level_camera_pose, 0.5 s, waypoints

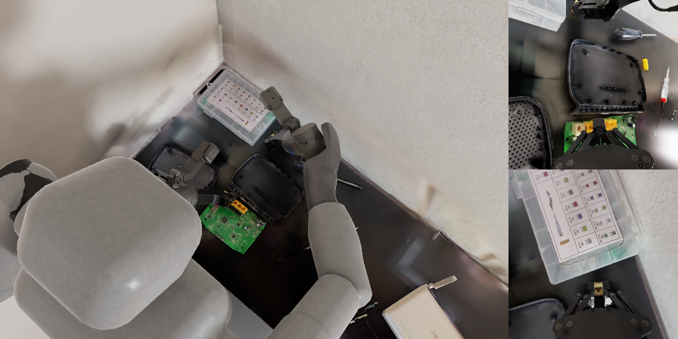R 57 1206 472, -28 87 41, 83 0 56, 13. L -50 1191 302, 69 71 17, 68 -54 -49, 0. Camera 1224, 0 95 30, 100 0 0
R514801368472587541583500556013 L488798326569571517568446451000

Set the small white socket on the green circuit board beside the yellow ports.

R516790348462587532563500577000 L486798324568572517569446451000
